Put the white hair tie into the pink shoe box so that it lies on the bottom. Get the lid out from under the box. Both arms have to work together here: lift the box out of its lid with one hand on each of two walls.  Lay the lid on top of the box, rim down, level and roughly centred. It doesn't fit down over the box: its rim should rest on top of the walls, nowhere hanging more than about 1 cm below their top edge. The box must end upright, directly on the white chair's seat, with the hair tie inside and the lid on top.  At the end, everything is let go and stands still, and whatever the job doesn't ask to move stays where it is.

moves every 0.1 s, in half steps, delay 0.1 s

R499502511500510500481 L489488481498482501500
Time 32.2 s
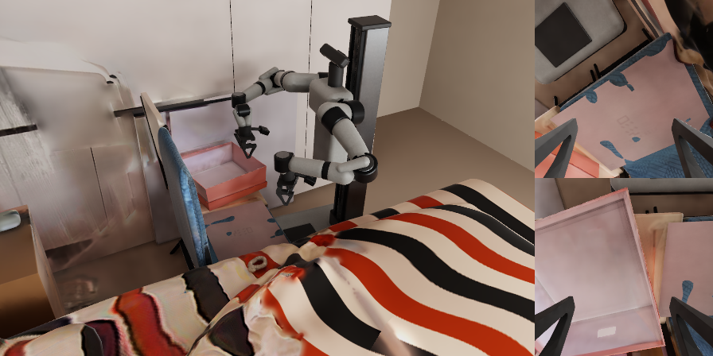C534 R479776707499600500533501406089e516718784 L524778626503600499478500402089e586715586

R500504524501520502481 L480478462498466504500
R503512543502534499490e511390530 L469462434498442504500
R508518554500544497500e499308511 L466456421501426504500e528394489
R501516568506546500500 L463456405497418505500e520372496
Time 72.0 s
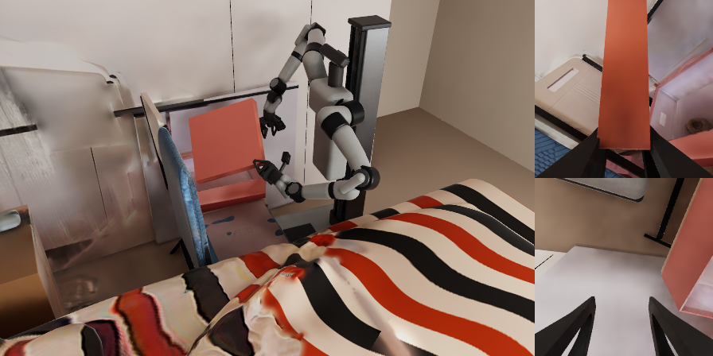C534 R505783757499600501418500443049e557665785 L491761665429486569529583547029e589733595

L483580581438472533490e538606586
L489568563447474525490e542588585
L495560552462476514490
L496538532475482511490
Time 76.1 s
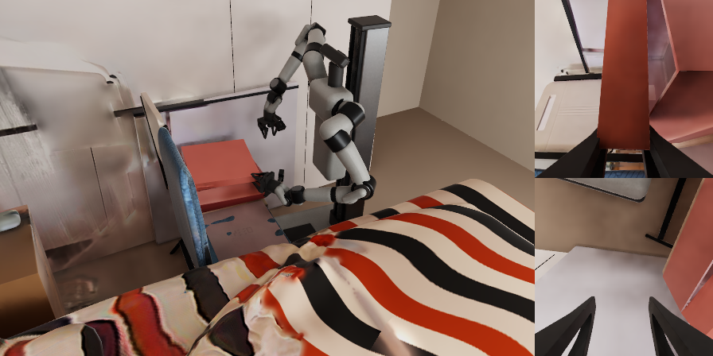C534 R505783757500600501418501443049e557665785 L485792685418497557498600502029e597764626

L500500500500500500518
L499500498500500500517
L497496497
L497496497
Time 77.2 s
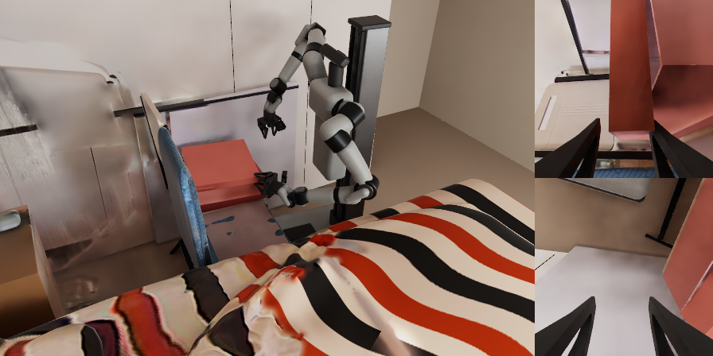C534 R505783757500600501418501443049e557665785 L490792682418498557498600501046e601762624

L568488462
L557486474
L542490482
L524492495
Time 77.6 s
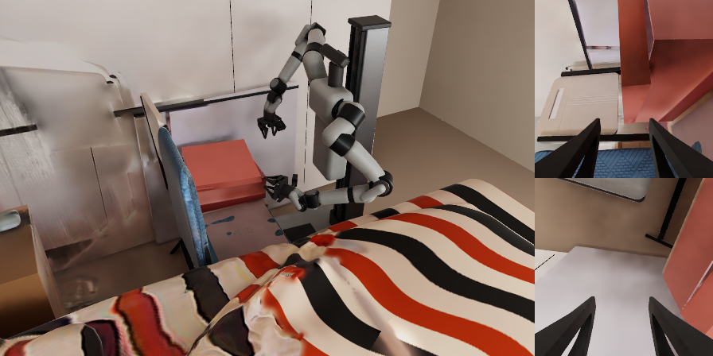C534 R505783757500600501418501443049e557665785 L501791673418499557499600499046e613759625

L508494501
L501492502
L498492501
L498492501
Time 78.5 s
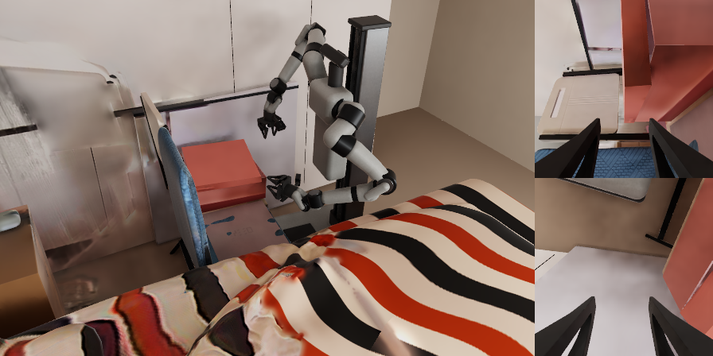C534 R505783757500600501418501443049e557665785 L503790673418499558499600501046e617759627

hold
hold
hold
hold
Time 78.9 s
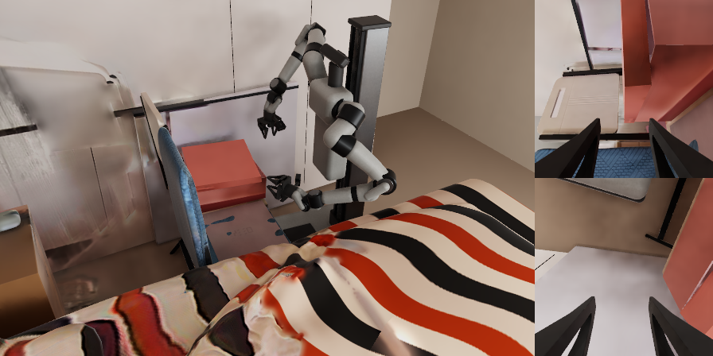C534 R505783757500600501418501443049e557665785 L503790673418499558499600501046e617759627

hold
hold
hold
hold
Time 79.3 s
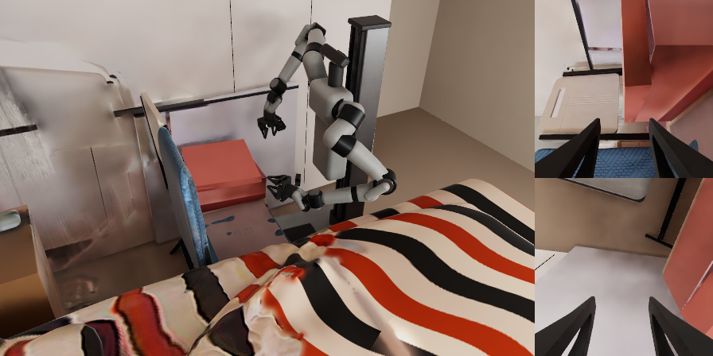C534 R505783757500600501418501443049e557665785 L503790673418499558499600501046e617759627

hold
hold
hold
hold
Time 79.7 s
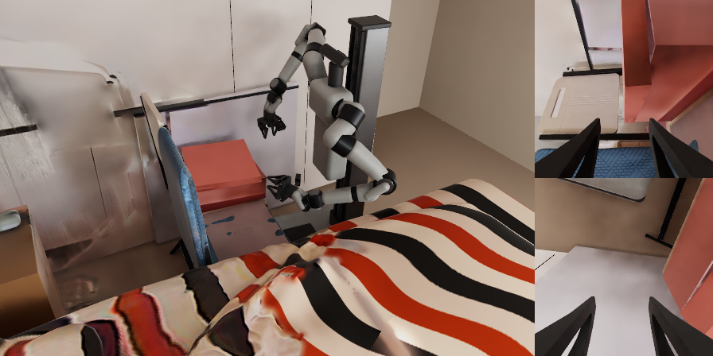C534 R505783757500600501418501443049e557665785 L503790673418499558499600501046e617759627

done
